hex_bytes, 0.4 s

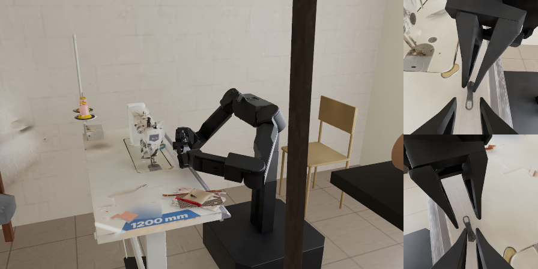R -100 748 1672, 2 57 -82, -100 0 -2, 11. L -91 754 1640, -32 57 75, 92 0 39, 29. Base. Camera 805, 0 34 94, 100 0 0

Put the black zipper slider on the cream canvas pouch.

802808801800800800FFF80880C8017F67FE80BFFF800800800
